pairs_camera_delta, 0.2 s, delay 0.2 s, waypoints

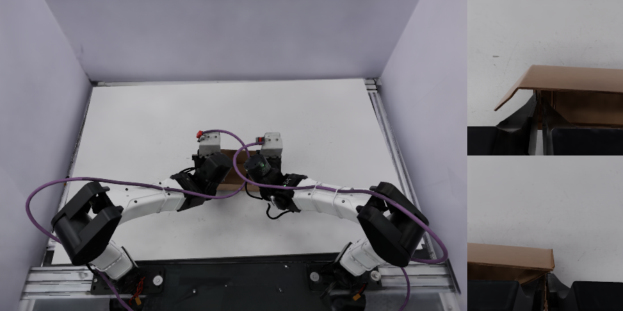R 96 30 995, 0 -48 87, 100 -2 -1, 1. L -71 29 998, 0 -48 88, 100 -2 -2, 1. Camera 969, -1 -52 -85

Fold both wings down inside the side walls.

R: position x=+5 y=+14 z=+4 rotation rx=+13.4 ry=+0.8 rz=+0.4 grip=-1 | L: position x=-3 y=+15 z=+2 rotation rx=+14.2 ry=-0.5 rz=+0.3 grip=-1
